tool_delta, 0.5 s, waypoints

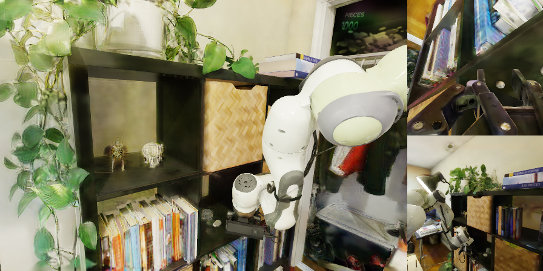R 190 542 792, 14 82 55, -97 0 25, 38. Camera -103, 1 19 98, 100 -3 0

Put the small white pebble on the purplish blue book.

R418533615497484496501
